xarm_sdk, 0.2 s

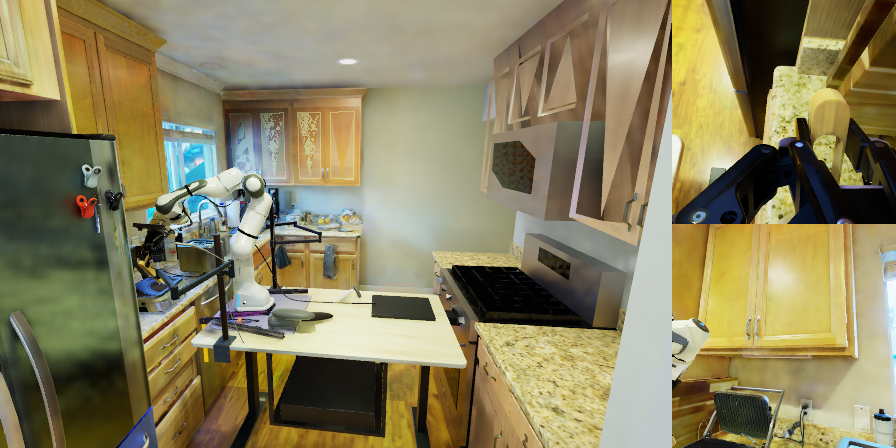R 358 266 288, 0 66 -75, 100 5 4, 25. Camera -694 1546 772, 12 -97 -20, -99 -12 0
arm.set_servo_cartesian([358.0, 265.6, 287.8, 176.9, -41.2, 95.0])
arm.set_gripper_position(255)

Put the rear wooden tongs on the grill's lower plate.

arm.set_servo_cartesian([393.9, 242.8, 260.9, 177.0, -32.1, 95.0])
arm.set_gripper_position(4)
